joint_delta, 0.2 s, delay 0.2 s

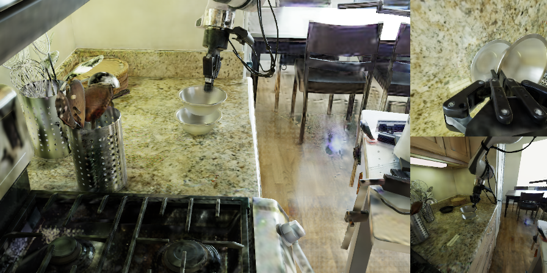R joints -7 20 -2 -113 34 127 -31, 602 -9 116, 4 43 -90, 2 90 44, 9. Camera 310 1142 625, 22 -84 -49, -97 -25 0

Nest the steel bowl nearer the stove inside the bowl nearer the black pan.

R493544496559484464499492
